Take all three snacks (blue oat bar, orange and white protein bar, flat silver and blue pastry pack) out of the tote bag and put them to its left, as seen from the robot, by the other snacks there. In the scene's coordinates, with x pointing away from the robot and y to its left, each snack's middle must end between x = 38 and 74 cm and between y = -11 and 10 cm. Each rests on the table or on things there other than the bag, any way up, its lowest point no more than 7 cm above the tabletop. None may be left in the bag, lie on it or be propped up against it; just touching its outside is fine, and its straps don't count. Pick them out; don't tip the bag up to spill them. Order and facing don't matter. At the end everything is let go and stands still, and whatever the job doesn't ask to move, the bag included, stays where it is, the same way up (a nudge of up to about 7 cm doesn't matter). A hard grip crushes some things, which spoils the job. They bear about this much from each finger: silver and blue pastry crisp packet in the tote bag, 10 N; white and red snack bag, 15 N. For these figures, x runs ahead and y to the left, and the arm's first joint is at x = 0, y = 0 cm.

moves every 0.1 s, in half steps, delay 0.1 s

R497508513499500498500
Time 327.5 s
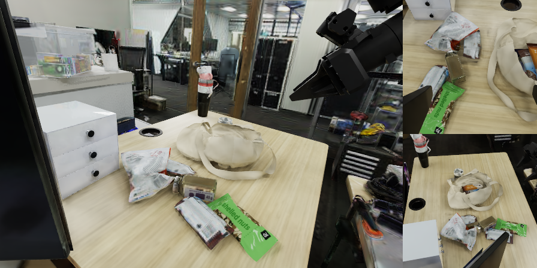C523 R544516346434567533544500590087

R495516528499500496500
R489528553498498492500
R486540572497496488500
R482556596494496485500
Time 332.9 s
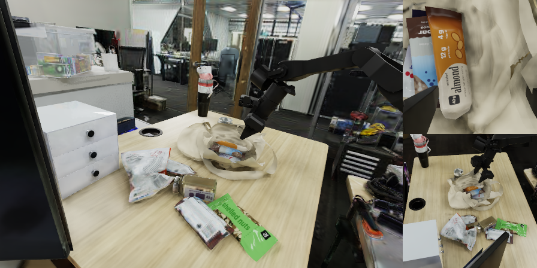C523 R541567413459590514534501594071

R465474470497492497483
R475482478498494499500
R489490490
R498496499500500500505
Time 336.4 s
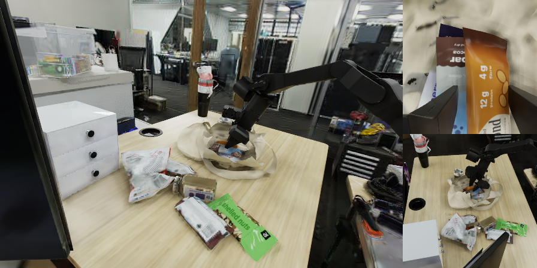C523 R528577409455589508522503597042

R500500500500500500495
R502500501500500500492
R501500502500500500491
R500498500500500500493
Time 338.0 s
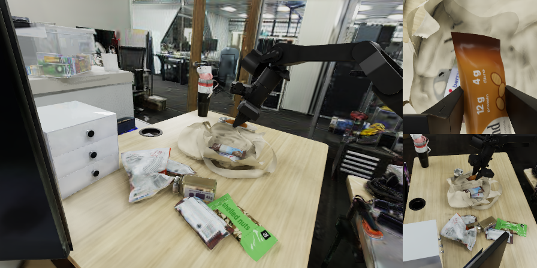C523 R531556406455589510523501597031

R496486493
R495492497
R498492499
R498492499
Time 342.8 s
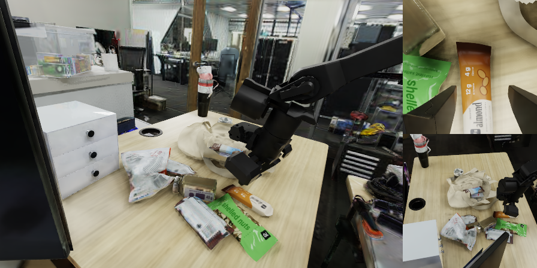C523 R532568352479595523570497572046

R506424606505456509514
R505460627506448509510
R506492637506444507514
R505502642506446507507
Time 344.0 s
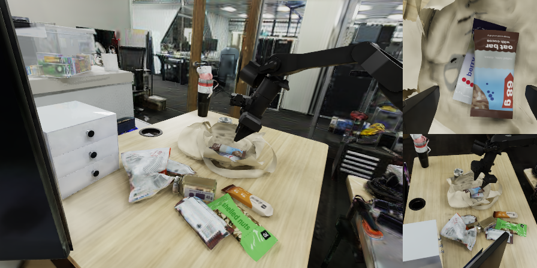C523 R533565400459591504520505598075

hold
hold
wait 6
R496514501499502498500
R495528505498506494500
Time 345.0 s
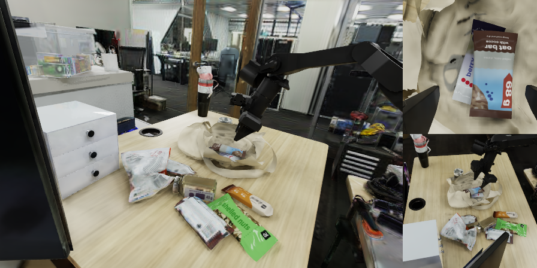C523 R533564401459591504520504598075

R490552511498510492500
R489568513497512490500
R492566510496508493500
R495552505499504496500
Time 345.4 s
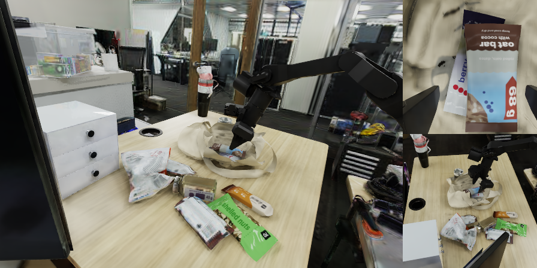C523 R531575402464593505526504596075

R497536503
R499530502
R499520496493500506500
R497512490487500512500
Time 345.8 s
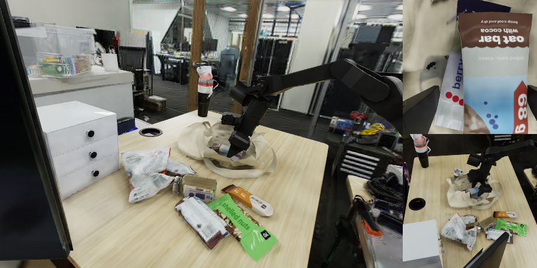C523 R531581403464593506527504596075

R500512492488500508500
R500510494
R500510494
R500512494
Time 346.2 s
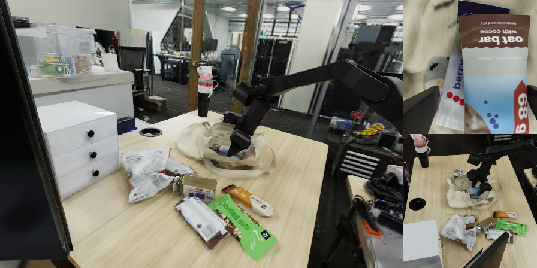C523 R531581403459591502527510596075

R500512494
R501510496
R501510496
R498510494
R501508496
R501510496
R500512494
R500512494
R500512494
R500510492
R500510494
R500510494
R500512494
R501510496
R502512499498500499495
R503510503498500499495
R504510507498500499491
R505510509498500499491
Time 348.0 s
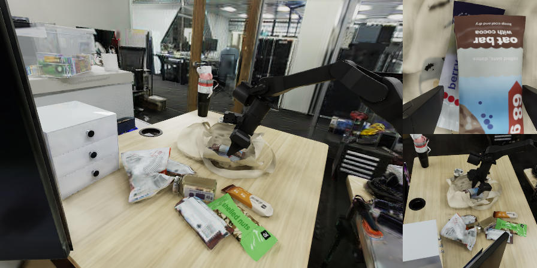C523 R531581404459591502528510596066

R503510505498500499491
R501510498498500499491
R501512498498500499491
R501512496498500499491
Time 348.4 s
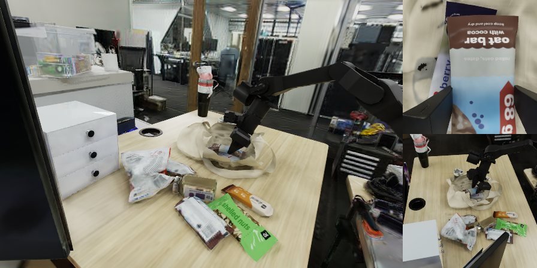C523 R531581405459591502528510596049

R503510497499500498495
R503510497498500499491
R501510498498500499491
R501510496498500499495
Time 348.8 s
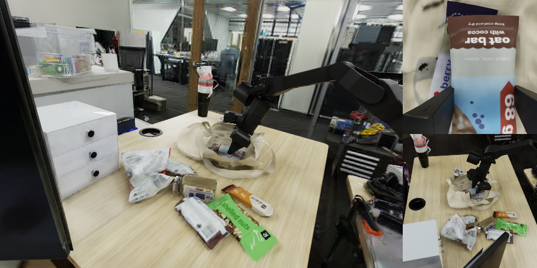C523 R531581405459591502527511596046

R501510496498500499491
R503512497499500496495
R501510498499500496495
R501494498501500498495
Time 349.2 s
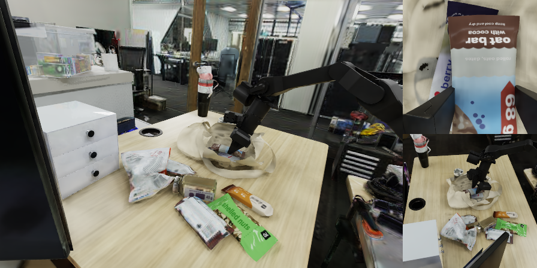C523 R531581405459591502527511596045

R501476498503500497506
R505448495509500495500
R505416495514500496500
R505392486512500499500
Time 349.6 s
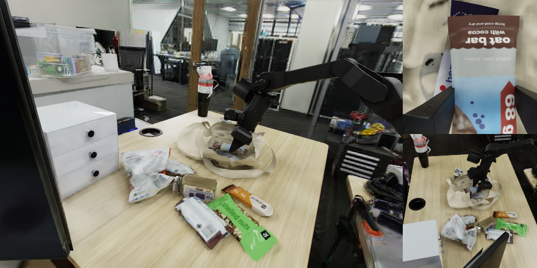C523 R532575404462592504528507596046

R511388478508502498500
R510414477
R507440481
R504474491
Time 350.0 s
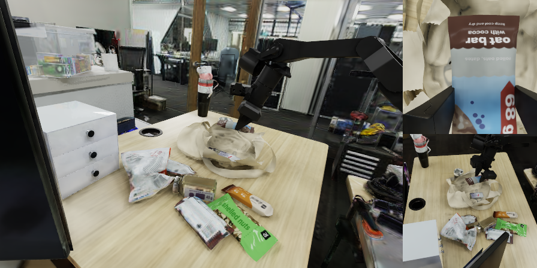C523 R533556401463592509527501596046

R501492498
hold
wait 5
R506500484500504500500
R510502468499508498500
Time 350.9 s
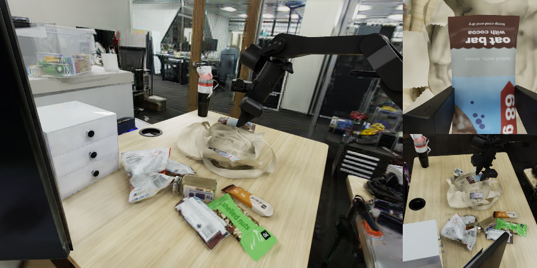C523 R534554400463593509528501596046

R520504437499516498500
R528506412499520498500
R536508387498526499500
R538508374497530497500
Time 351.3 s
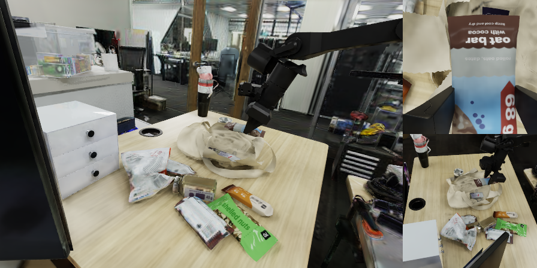C523 R538554386466593514539501592046

R541510369497532497500
R542514371497530497500
R535552398499526496500
R524588421499520498500
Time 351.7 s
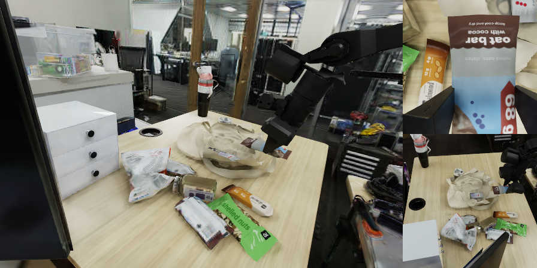C523 R546556361472594519557500582046

R506610469499512498500
R489610505
R476580525
R470552527
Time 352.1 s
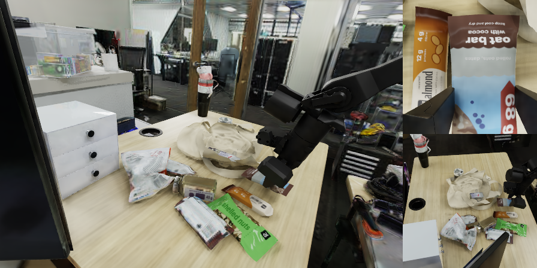C523 R547576356475594522563499578046

R469526525
R476520519
R488510509500498500514
R497504503500498500510
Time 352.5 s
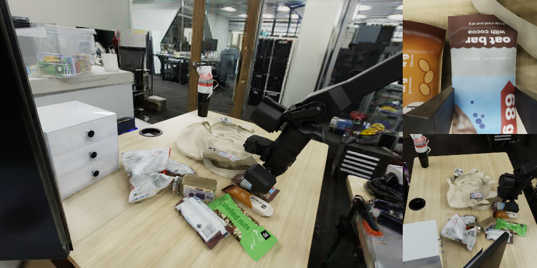C523 R542582360475594522563499578048

hold
hold
hold
hold
